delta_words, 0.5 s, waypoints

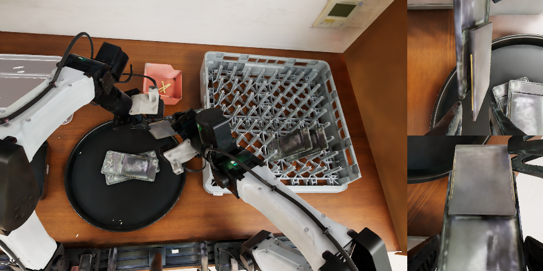R 33 602 286, -43 62 65, -56 -76 35, 73. L -67 624 298, 55 83 -2, -1 -2 -100, 25. Camera 760, 14 91 39, 99 -15 0

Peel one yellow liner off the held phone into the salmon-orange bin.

R tipaway 0 close 19 L right 1 down 1 near 1 tipaway 0 close 25
